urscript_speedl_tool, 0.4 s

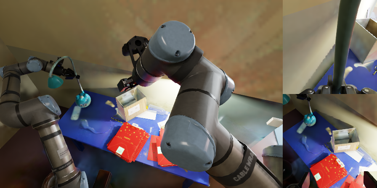R -22 392 410, -26 83 49, 88 0 47, 87. L -494 774 898, 82 56 13, 24 -13 -96, 14. Camera 1039, 0 73 68, 100 0 0

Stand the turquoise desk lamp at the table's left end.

speedl(in_tool([0.000, 0.000, 0.000, 0.00, 0.00, 0.00]), a=5) # right
rq_move(1) # right
speedl(in_tool([-0.006, -0.001, 0.004, 0.00, 0.00, 0.00]), a=5) # left
rq_move(255) # left
